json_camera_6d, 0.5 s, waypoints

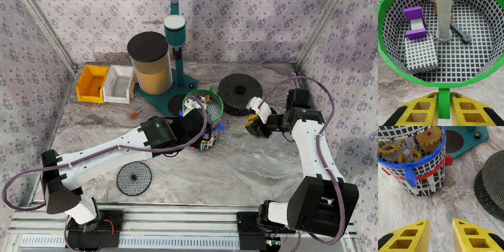R 214 -11 803, -61 -2 79, 54 -74 40, 22. L 14 8 742, 26 -17 95, 92 34 -19, 9. Camera 877, -2 -48 -88
{"right": {"position": [0.214, -0.011, 0.803], "rotation": [-0.583, -0.669, -0.460, 0.539, -0.743, 0.397], "gripper": 0.022}, "left": {"position": [0.014, 0.008, 0.742], "rotation": [0.292, -0.926, -0.240, 0.921, 0.340, -0.190], "gripper": 0.009}}

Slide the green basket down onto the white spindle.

{"right": {"position": [0.214, -0.011, 0.803], "rotation": [-0.584, -0.669, -0.460, 0.539, -0.743, 0.397], "gripper": 0.023}, "left": {"position": [0.016, 0.029, 0.780], "rotation": [0.275, -0.926, -0.258, 0.924, 0.328, -0.196], "gripper": 0.000}}
